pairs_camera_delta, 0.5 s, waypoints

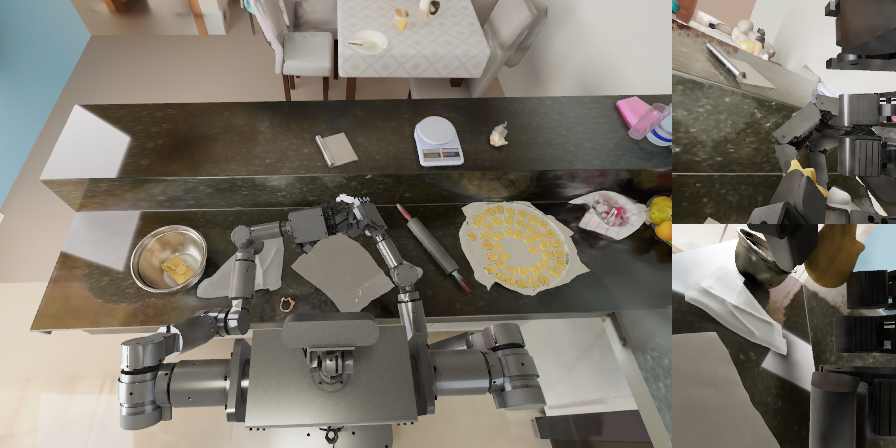R 3 -10 1200, -89 32 32, 9 81 -57, 27, tips -59 -71 133, -66 -110 132, -37 -114 121, -6 -90 63. L -15 -24 1150, 22 -23 95, 79 -53 -31, 23, tips -57 92 119, -58 118 115, -35 144 124, -11 105 33. Camera 1257, 2 -51 -86

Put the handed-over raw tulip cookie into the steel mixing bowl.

R: position x=+0 y=+0 z=+0 rotation rx=+0.0 ry=+0.1 rz=+0.0 grip=-1 thumb thumb_x=+0 thumb_y=+0 thumb_z=+0 middle middle_x=+0 middle_y=+1 middle_z=+0 ring ring_x=+0 ring_y=+0 ring_z=+0 | L: position x=+12 y=-3 z=+33 rotation rx=-0.1 ry=+0.0 rz=-0.3 grip=+1 thumb thumb_x=+0 thumb_y=+1 thumb_z=-1 index index_x=+0 index_y=-1 index_z=-1 middle middle_x=+0 middle_y=+0 middle_z=+0 ring ring_x=+0 ring_y=+0 ring_z=-1
